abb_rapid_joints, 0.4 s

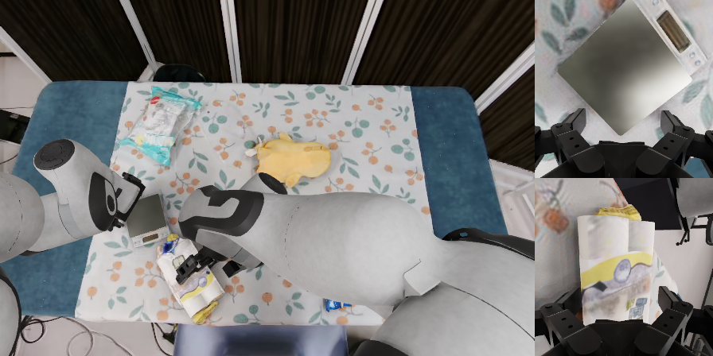R joints 12 30 27 -129 55 139 83, 302 167 38, -47 55 -69, -46 52 72, 85. L joints 5 20 8 -141 -9 161 85, 460 370 14, 0 0 -100, -94 33 0, 85. Camera 229 -11 842, 38 2 -92, 5 -100 0
T_ROB_R: MoveAbsJ [12.2,30.1,27.2,-129.4,54.8,138.5,83.1], vmax, fine, tool0;
T_ROB_R: g_MoveTo 84.6;
T_ROB_L: MoveAbsJ [4.5,20.4,8.2,-140.9,-9.2,160.9,85.5], vmax, fine, tool0;
T_ROB_L: g_MoveTo 84.9;

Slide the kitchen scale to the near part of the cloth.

T_ROB_R: MoveAbsJ [12.1,29.4,27.2,-129.8,54.6,138.0,83.8], vmax, fine, tool0;
T_ROB_R: g_MoveTo 25.0;
